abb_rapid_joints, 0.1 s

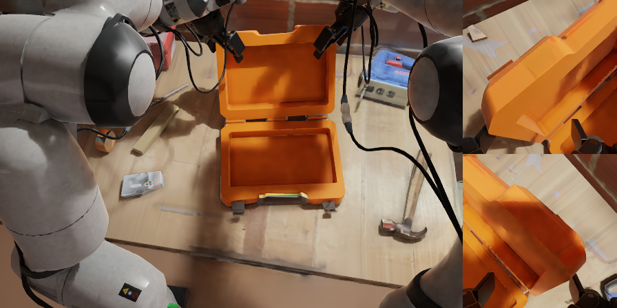R joints 8 25 3 -96 19 124 -50, 664 -90 201, 3 30 -95, 76 -62 -17, 89. L joints -15 14 11 -113 -23 132 41, 627 170 201, 11 -26 -96, -54 -83 17, 90. Camera -107 -6 915, 51 14 -85, 15 -99 -8
T_ROB_R: MoveAbsJ [8.2,25.0,2.6,-96.3,19.3,124.0,-49.8], vmax, fine, tool0;
T_ROB_R: g_MoveTo 89.2;
T_ROB_L: MoveAbsJ [-15.5,14.4,10.5,-112.5,-22.6,131.7,40.8], vmax, fine, tool0;
T_ROB_L: g_MoveTo 89.6;

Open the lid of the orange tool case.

T_ROB_R: MoveAbsJ [9.4,32.7,3.4,-88.9,19.0,123.5,-48.7], vmax, fine, tool0;
T_ROB_R: g_MoveTo 89.6;
T_ROB_L: MoveAbsJ [-14.6,21.9,8.9,-106.0,-26.0,131.2,43.9], vmax, fine, tool0;
T_ROB_L: g_MoveTo 89.2;
